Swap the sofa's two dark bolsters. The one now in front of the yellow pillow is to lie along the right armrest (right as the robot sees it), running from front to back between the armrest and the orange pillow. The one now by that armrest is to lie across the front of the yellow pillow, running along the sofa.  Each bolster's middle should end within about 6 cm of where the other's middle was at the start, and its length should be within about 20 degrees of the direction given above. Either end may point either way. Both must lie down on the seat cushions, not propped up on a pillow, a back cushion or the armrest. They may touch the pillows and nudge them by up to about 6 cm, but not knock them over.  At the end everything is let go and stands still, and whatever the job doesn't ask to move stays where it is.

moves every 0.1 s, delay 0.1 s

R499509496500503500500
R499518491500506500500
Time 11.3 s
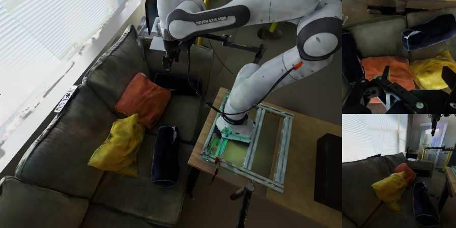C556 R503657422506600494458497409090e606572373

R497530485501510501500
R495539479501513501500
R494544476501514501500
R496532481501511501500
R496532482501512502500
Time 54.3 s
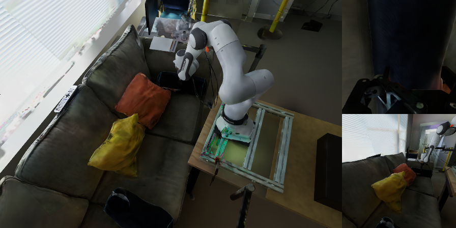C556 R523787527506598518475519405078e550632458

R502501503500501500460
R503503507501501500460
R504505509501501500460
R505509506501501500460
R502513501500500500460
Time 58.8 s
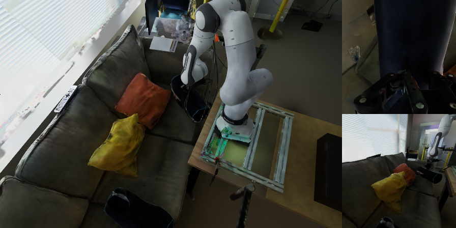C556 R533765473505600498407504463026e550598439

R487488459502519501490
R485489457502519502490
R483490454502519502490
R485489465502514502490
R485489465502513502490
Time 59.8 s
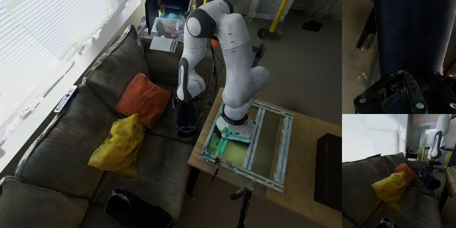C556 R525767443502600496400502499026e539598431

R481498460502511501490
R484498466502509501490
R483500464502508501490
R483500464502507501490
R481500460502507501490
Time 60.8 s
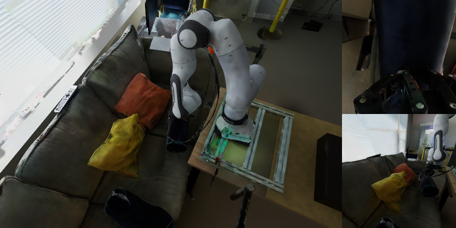C556 R513770415501600497401502515026e525602418

R478501466
R477502465
R474502462502502501490
R478502467502502501490
R477502464
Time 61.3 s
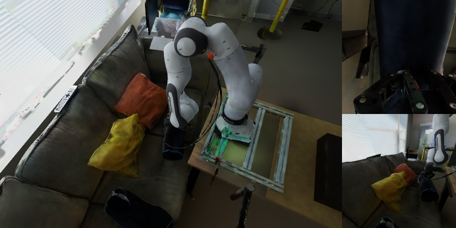C556 R507771402501600497401502516026e519604409

R477502462
R475503459501503501490
R478502466
R478503463
R478503461
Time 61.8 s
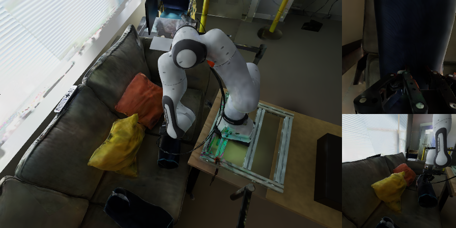C556 R500773389500600499401500517026e515607396

R476504457
R479503463
R479509465
R480515468500503499490
R481518471500503499490
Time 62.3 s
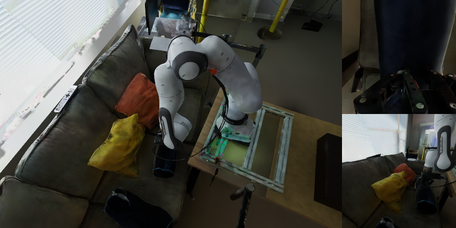C556 R494776375500600498401500517026e512610384

R482519473
R486514480
R488513484
R490512489
R491511491
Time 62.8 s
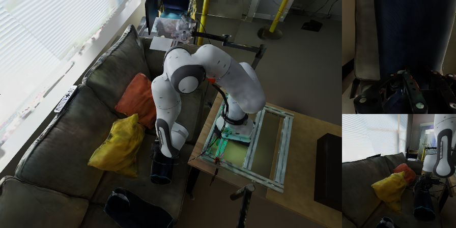C556 R490782369500600499402500518026e510615376

R492509491
R493508491
R493507490
R493506490
R493506490
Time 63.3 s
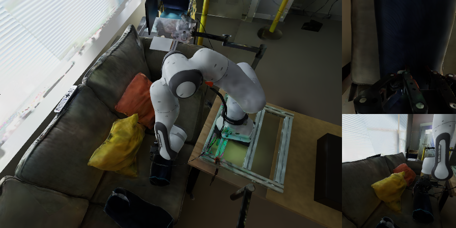C556 R488787367500600499402501518026e508620375

R495503492
R496501493
R496498494
R497497495
R497497495
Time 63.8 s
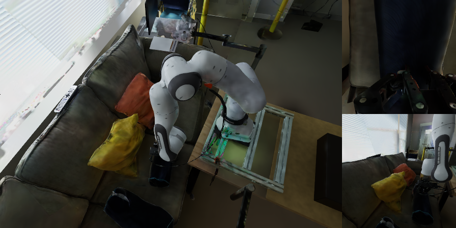C556 R488788366500600499402501518026e507621374

R497497495
R497497495
R498497496
R498497497
R499497499
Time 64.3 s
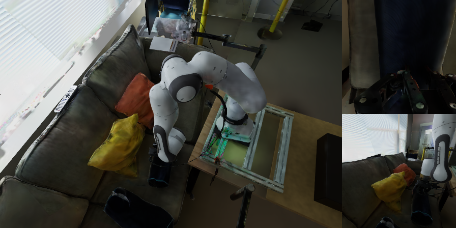C556 R487788365500600499402501520026e508621373

R500497500
R501497501
R501497501
R501497502
R501497502
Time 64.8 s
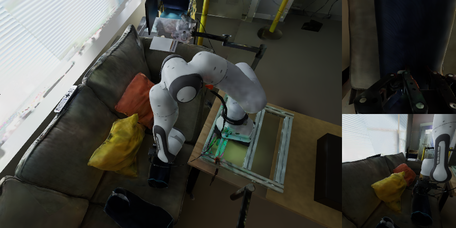C556 R487788365501600498402501520026e508621372

R501497502
R502501502
R502504502
R502507501
R502509501
R502512501
R502514501
R502517501
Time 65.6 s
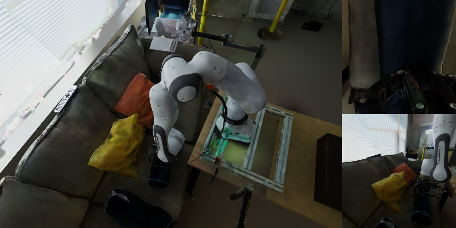C556 R487788365501600498402501519026e508621372

R501519500
R500521500
R500500500
R500500500
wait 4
R500501500500500500524
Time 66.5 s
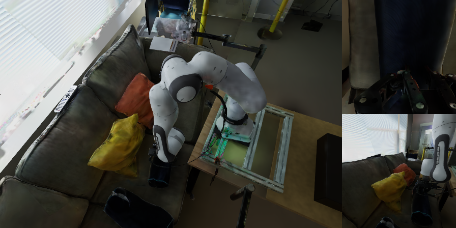C556 R487788365501600498402501519026e508621372

R500501500500500500524
R500501500500500500524
R501501500500500500516
R502502500500500500508
R501502500
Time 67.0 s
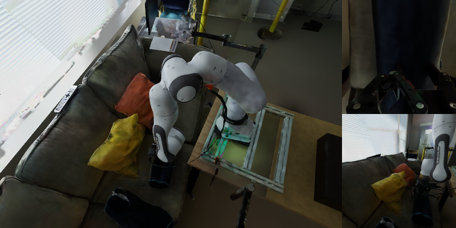C556 R487788365501600498402501519049e508621373

hold
hold
hold
hold
hold
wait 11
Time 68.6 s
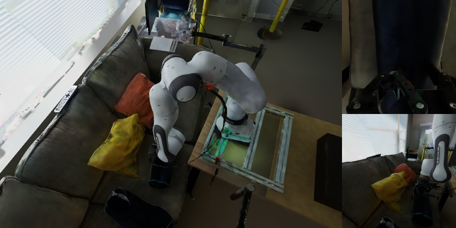C556 R487788365501600498402501519049e508621373

hold
R498490499500499500540
R497480497500497500540
R494457492501494500538
R492435488501491500529
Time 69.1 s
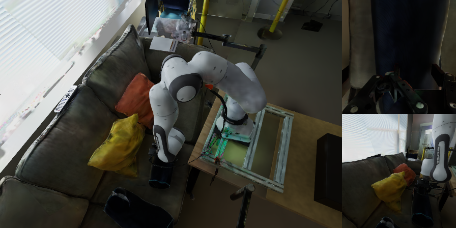C556 R486787365500600498402500517069e510618370

R490421476501486499520
R497433478500489498511
R498433471500487498500
R499448471500486497500
R496457470501485497500
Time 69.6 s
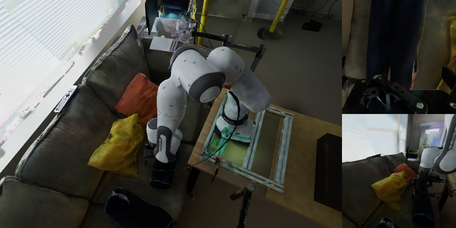C556 R478767356497600499400497498089e522603358

R494465468501485497500
R491473465501485497500
R487480462500485497500
R485485463500486496500
R483488463500485496500
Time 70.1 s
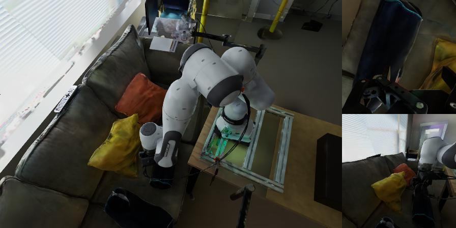C556 R472758342497600500403497474089e530598351

R480490463501485497500
R480493465501485497500
R479496464502484497500
R479498463502482497500
R479499465502482498500
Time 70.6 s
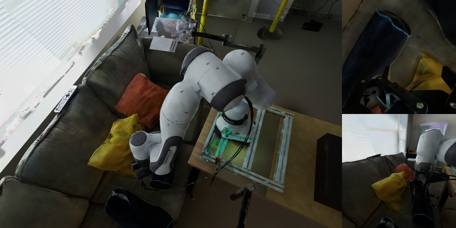C556 R463755327498600498411498454089e531599348

R478499464502482498500
R477499463502482497500
R478498464502482497500
R477498462502482497500
R477498461502481498500
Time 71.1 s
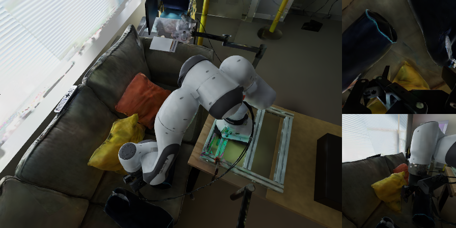C556 R454753314498600498424498435089e529604344

R479499461502482497500
R479499461502482497500
R481500464502484497500
R482500468502485498500
R485501473502487498500
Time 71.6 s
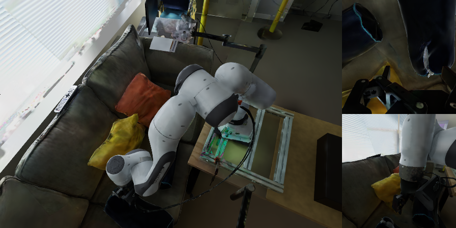C556 R446752300498600498440498420089e527610341

R490501481502491497500
R493501484502493497500
R495500487502494497500
R496500488502494497500
R497499489502495497500
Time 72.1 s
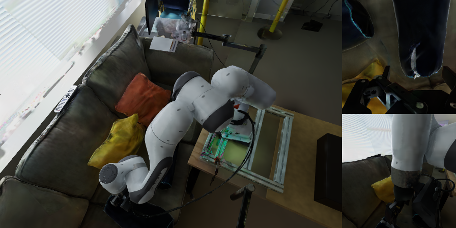C556 R441752294498600499448498414089e525615339

R498499490501495497500
R498499491501495497500
R498499491501495497500
R499499493502496497500
R501499495502498497500
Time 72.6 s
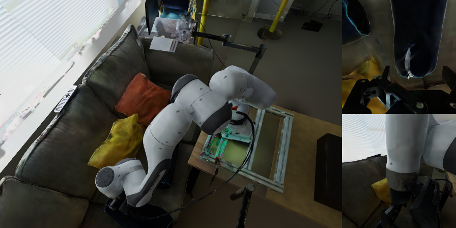C556 R439752291498600498453498412089e524618339

R503499497502499497500
R504500498502499497500
R505499499502499497500
R505499499502499497500
R504499499
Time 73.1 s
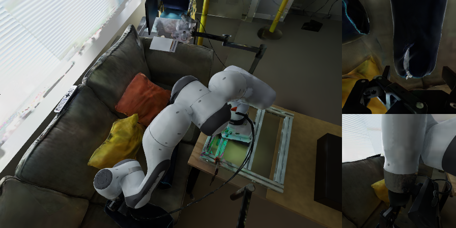C556 R439752290500600499454499411089e524619339

R502499499
hold
hold
hold
hold
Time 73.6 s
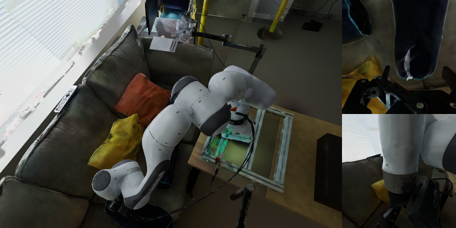C556 R440752290501600500455501411089e524621338

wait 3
R504512492
R508524485502501500500
R511535478
R512542474503501499500
R511545473503501499500
R509544473504501500500
R507544474504501500500
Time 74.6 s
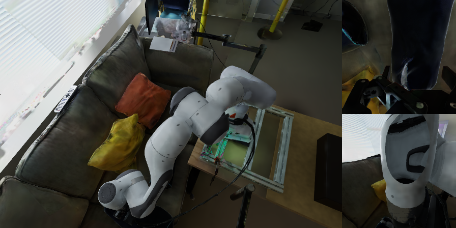C556 R446765282504600503455504411089e524631333

R506543474503502500500
R506543474503502500500
R503543479
R501541484
R499537488501501501500
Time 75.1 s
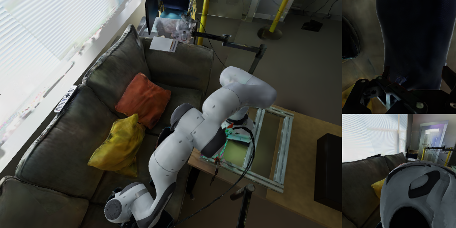C556 R450781274505600507455508411089e524646329

R499531491
R498524492
R498516493
R498512494
R498510496
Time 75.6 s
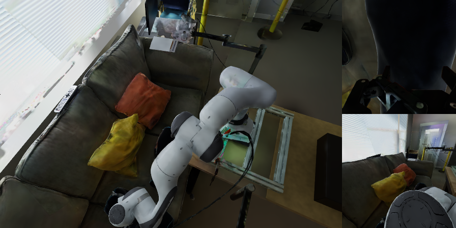C556 R451790273505600507455508411089e525657329

R498510497
R498510498
R498511499
R498511500
R498509500
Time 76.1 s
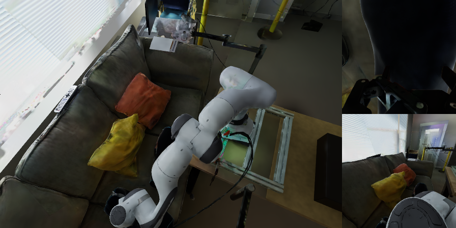C556 R451794272504600507455508411089e525661330

R498506499
R499503499
R499501498
hold
hold
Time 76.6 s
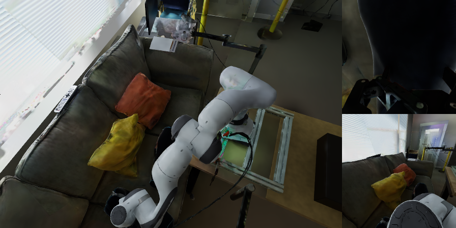C556 R450795272504600507455508411089e525664330

hold
hold
hold
hold
R500500500501500499460
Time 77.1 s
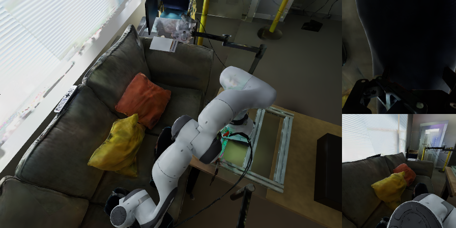C556 R450795272504600507454508411089e525664330

R500500500501500499460
R499499500500500500460
R499500500500500500460
R500501500500500500460
R501503500500500500460
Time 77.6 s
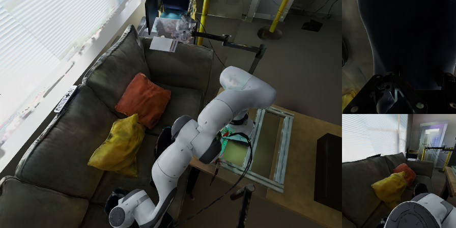C556 R450794272505600508454510412050e525665331

R502504500499500501460
R502506499499500501460
R503506500499500501468
R503507500499500501473
R503507500499500501474
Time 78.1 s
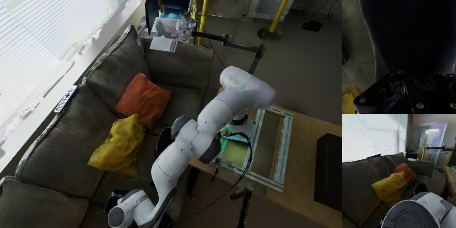C556 R449793272505599509454510412026e525663330

R503507500499500501474
R503507500
R503507500
R503507500
R503507500
R503507500
R503507500
R503507500
R503507500
R503507500
R503507500
R503507500
R503507500
R504496501499502501490
R505486502499504501490
R507462504499508501490
R509440506499512501490
R512419509499515500490
R514427509500512499490
R518421514500513499490
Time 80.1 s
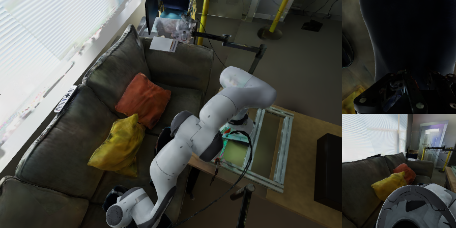C556 R448780272504600507444508417026e525650329

R523422526500516499490
R527420537500520499490
R524436534500516499490
R528441544499519499490
R532446552499523499490
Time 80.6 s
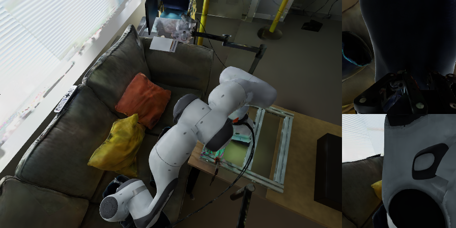C556 R452760278507600507430510429026e527627331

R533455558499524500490
R534460560499523500490
R534465557498521501490
R534469555498520501490
R533471554498519501490
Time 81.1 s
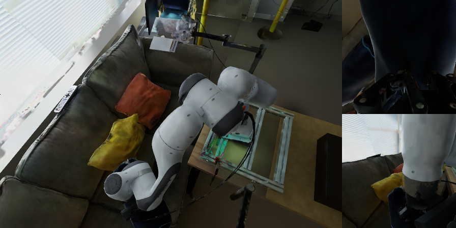C556 R458752297509599506414511450026e531610336

R532472553498519501490
R527474541497515502490
R526475541497513502490
R526475542497513502490
R527475547497514502490
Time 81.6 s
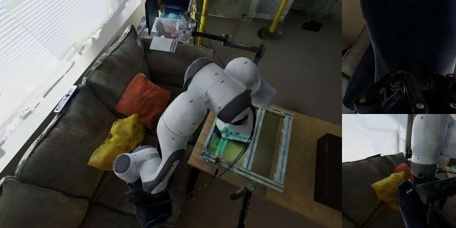C556 R465749312510599506407511465026e535601341

R523477539497512502490
R524477540497511502490
R524477542496510502490
R526478546496511502490
R523479539496509502490
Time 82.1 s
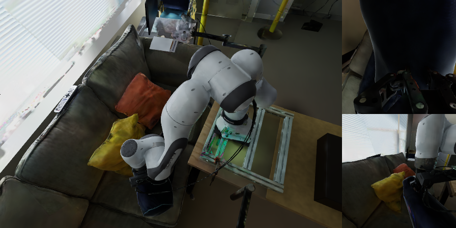C556 R470747326510599505403511476026e537594347

R523479540496508502490
R524479541496507502490
R525480545496506502490
R522480538496504502490
R523481540496503502490
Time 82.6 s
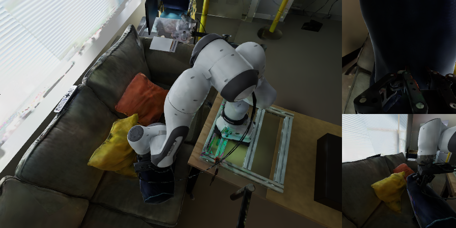C556 R475746341511599505402512485026e539590352

R524481541496502502490
R525482545496502502490
R522483537496502503490
R523483539495501503490
R524483540495501503490
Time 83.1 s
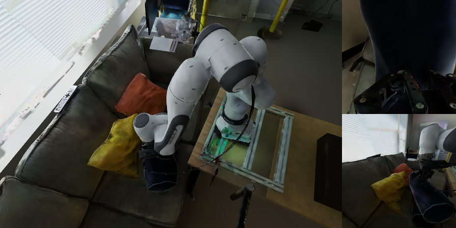C556 R480745354511599505402512487026e540586358

R525483544496501503490
R522483536496501503490
R522483537496501503490
R523484538496501503490
R525484543496501503490
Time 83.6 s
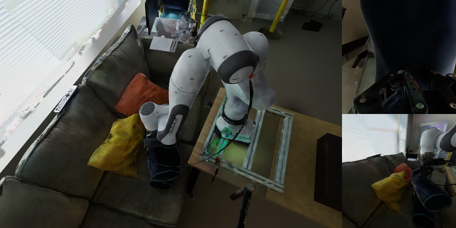C556 R486744368512599504401512489026e540583364

R522485536496501503490
R523484537496501504490
R523484537496501504490
R525485541496501504490
R522485533496501504490
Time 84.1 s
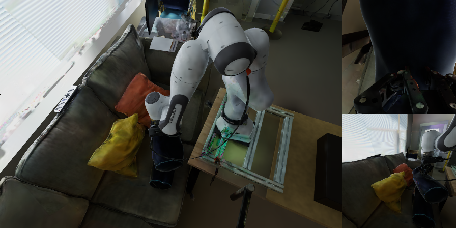C556 R491744383512599504401513490026e541581370

R522485535497501504490
R523485536497501504490
R524486540497501504490
R522486533497500504490
R522487535497500504490
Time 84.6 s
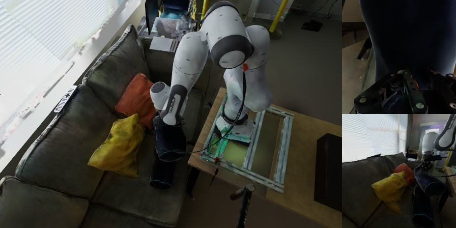C556 R497743398513599503401513492026e541580377

R522487536497500504490
R523488540497499504490
R520488532497499504490
R521488533497499504490
R521489534498498505490
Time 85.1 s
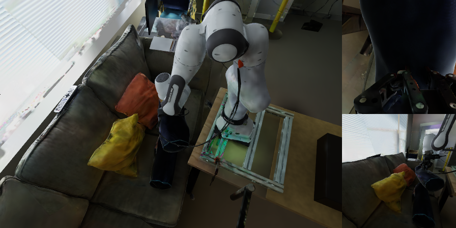C556 R502743412513599502401513491026e541579383

R523489539498497505490
R520489531498498505490
R520490533498497504490
R520491535499496504490
R521492539499495504490
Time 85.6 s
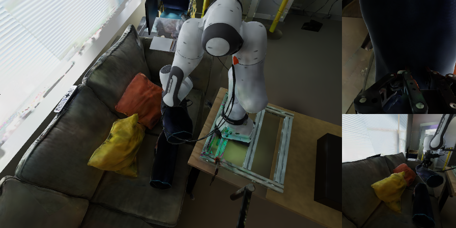C556 R507743425513599502402513488026e541579389

R517493532499496504490
R517494536499495504490
R516496538500494504490
R517497543500493503490
R514498535501494503490
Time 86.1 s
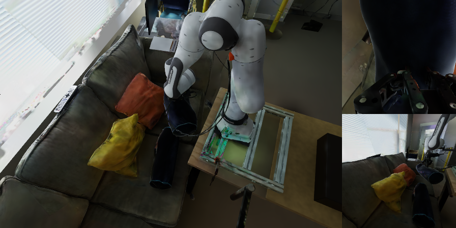C556 R513743439512599501402512482026e542580396

R514500536501493502490
R514501538501492502490
R515502542501490502490
R513501536501492502490
R514501538501491502490
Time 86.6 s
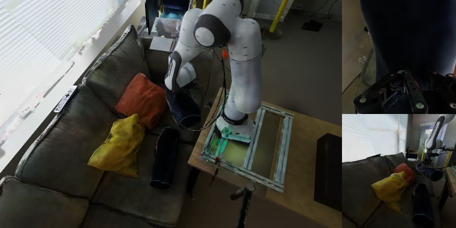C556 R518744453512599502404512474026e540582402

R514501540501490502490
R514501544501488502490
R513500536501490502490
R513501538501489502490
R513501539501488502490
